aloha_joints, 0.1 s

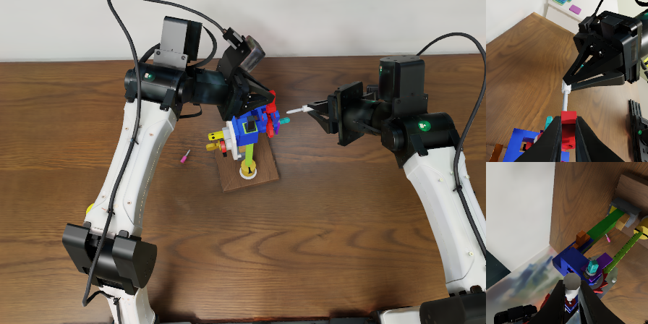R joints 7 92 89 -43 -34 86, 415 -107 299, 51 61 -60, -68 -15 -72, 11. L joints -16 114 121 -58 58 23, 416 -13 347, 10 -91 -41, -90 -26 36, 10. Camera 50 42 932, 38 -1 -93, -3 -100 0
[-0.279, 1.997, 2.118, -1.014, 1.020, 0.401, 0.11, 0.123, 1.612, 1.561, -0.750, -0.586, 1.494, 0.12]

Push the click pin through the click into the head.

[-0.281, 2.008, 2.137, -1.046, 1.026, 0.425, 0.00, 0.123, 1.612, 1.561, -0.750, -0.586, 1.494, 0.00]
